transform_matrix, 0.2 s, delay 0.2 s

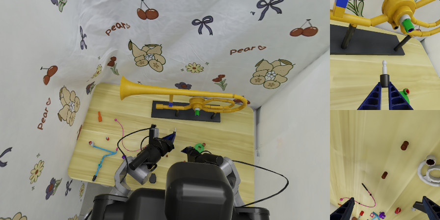R 284 -34 112, 33 39 -86, -90 -15 -41, 86. L 394 27 172, 76 -53 -38, -28 -79 54, 11. Camera 20 56 1292, 41 2 -91, 7 -100 1
right matrix: 0.292 -0.899 0.328 0.284 -0.908 -0.153 0.389 -0.034 -0.299 -0.411 -0.861 0.112; gripper: 0.086
left matrix: 0.588 -0.284 0.758 0.394 0.304 -0.790 -0.532 0.027 0.750 0.543 -0.378 0.172; gripper: 0.011

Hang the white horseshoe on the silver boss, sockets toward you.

right matrix: 0.030 -0.976 0.218 0.252 -0.947 0.042 0.318 -0.036 -0.319 -0.216 -0.923 0.083; gripper: 0.087
left matrix: 0.588 -0.283 0.758 0.394 0.304 -0.791 -0.531 0.026 0.750 0.542 -0.379 0.173; gripper: 0.000
